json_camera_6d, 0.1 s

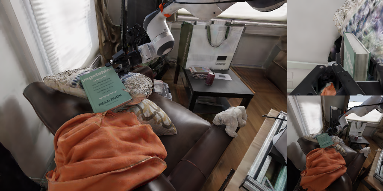R -167 -128 765, -88 41 -23, 7 58 81, 46. Camera 798, 4 -81 -59
{"arm": {"position": [-0.167, -0.128, 0.765], "rotation": [-0.466, -0.700, 0.541, 0.065, 0.583, 0.810], "gripper": 0.046}}

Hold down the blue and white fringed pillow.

{"arm": {"position": [-0.171, -0.118, 0.761], "rotation": [-0.476, -0.708, 0.521, 0.055, 0.568, 0.821], "gripper": 0.046}}
